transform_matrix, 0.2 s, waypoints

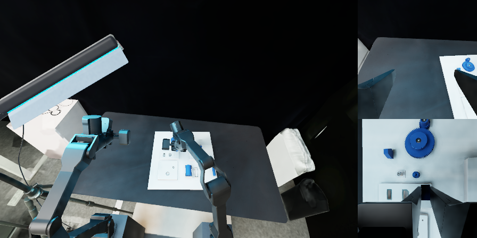R 417 -33 71, 33 17 -93, 7 -99 -15, 9. L 352 253 287, 78 1 -63, 2 -100 0, 86. Camera -44 -67 861, 66 4 -75, 7 -100 1
right matrix: 0.943 0.074 0.325 0.417 0.019 -0.986 0.168 -0.033 0.333 -0.152 -0.931 0.071; gripper: 0.009
left matrix: 0.626 0.016 0.780 0.352 0.012 -1.000 0.011 0.253 0.780 0.002 -0.626 0.287; gripper: 0.086

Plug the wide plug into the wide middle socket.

right matrix: 0.946 0.072 0.316 0.409 0.016 -0.985 0.175 -0.015 0.323 -0.160 -0.933 0.066; gripper: 0.000
left matrix: 0.625 0.017 0.781 0.352 0.012 -1.000 0.012 0.253 0.781 0.002 -0.625 0.288
